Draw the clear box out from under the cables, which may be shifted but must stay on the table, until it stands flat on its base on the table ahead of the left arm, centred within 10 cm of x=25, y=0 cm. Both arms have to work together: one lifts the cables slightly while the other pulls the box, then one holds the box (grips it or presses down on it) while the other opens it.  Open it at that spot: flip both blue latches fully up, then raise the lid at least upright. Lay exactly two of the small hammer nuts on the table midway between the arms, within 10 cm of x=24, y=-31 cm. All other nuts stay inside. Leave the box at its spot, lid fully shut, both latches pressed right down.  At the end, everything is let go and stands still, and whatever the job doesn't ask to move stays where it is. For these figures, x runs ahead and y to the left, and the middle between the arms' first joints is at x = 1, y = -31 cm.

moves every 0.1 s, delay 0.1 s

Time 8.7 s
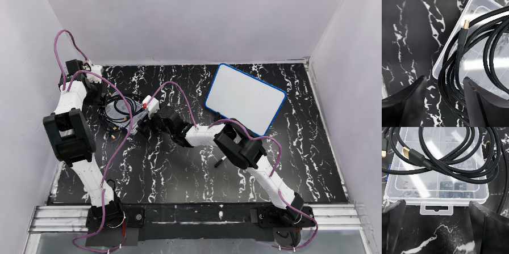C560 R444728395417525550551497586080 L400720409506585553599500489048

R500506499 L502521502496499498500
R500506499 L502520502496499498500
R500504499 L502520501496499498500
L502520501496499498500
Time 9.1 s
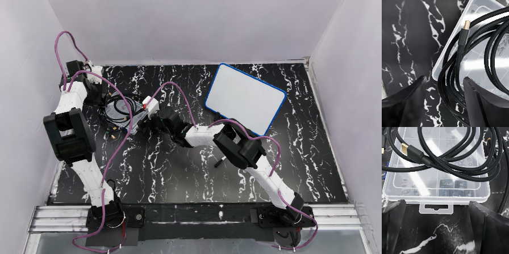C560 R444730395418526550551497586080 L400720409506584553599500489048

L502520501496499498500
L502518500496499498500
L502511499497499499500
L502503500
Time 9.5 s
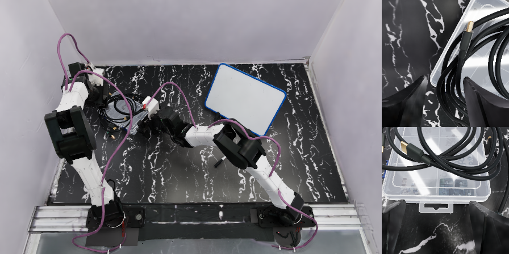C560 R444730395418527550551497586080 L401726409507586550599498490048

L501498500
L500497500
L499497500
L499497500
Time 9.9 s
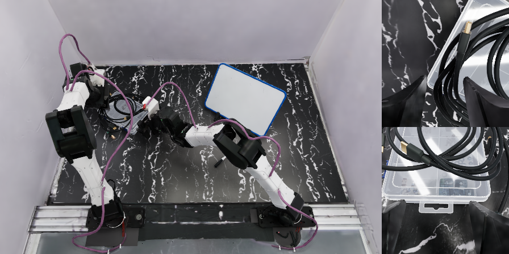C560 R444730395418527550551497586080 L401726409506586550600498490048

L499497500
L499497500
L499497500
L499497500
L500497500
L499497500
L500497500
L500498500
L500498500
L499498500
L500498500
L500498500
R500499500500500500460 L500498500500500500460
R500499500500500500460 L499498500500500500460
R500499500500500500461 L500498500500500500463
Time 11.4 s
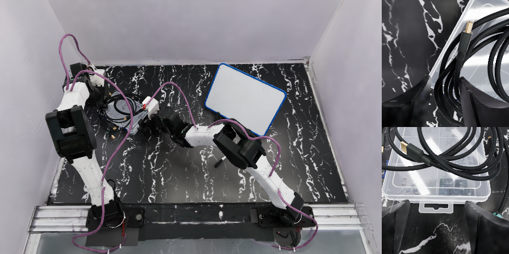C560 R444730395418527550551497586055 L401726409506586550600498490032

R501499501500500500488 L500498500500500500472
R501500500500500500489 L500498500500500500472
R500499500500500500489 L500498500500500500472
L500498500
L500498500
L500494500
L500490500
L500485500
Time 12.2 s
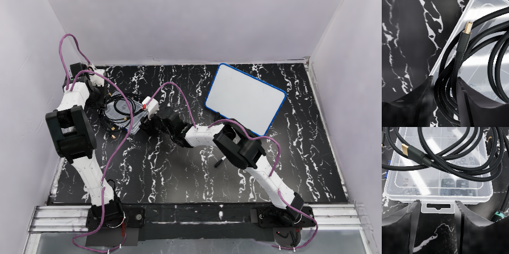C560 R444730394417527550551497586041 L401726409506587550600498490028

L500481501
L499479503
L499479504
L499479504503500500490
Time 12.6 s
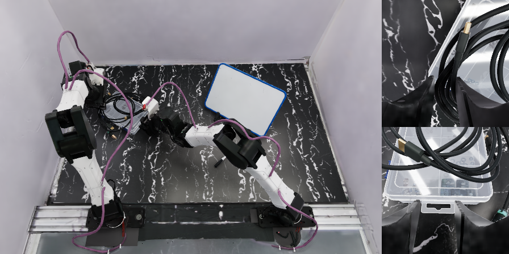C560 R444730394417527550551497586041 L401723408506588548600498491027

L500480503503500500490
L500479504503500500490
L500479504504500500490
L500480505504500500490
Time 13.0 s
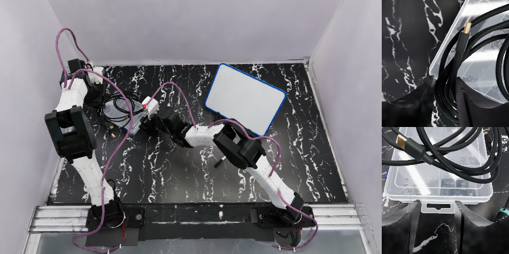C560 R444730394417527550551497586041 L401721408506588547600498491027

L500483505504500500490
L501484505504501500490
L500485505504500500490
L500486505504500500490
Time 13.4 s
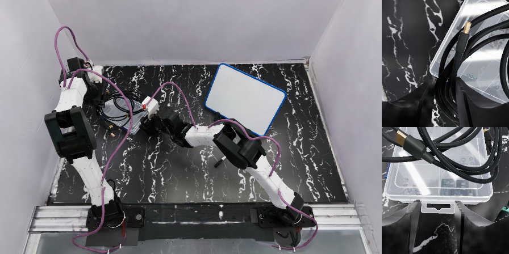C560 R444730394417527550551497586041 L401720408506588547600498491027

L500486506504500500490
L500487506504500500490
L500490504504500500490
L501495502
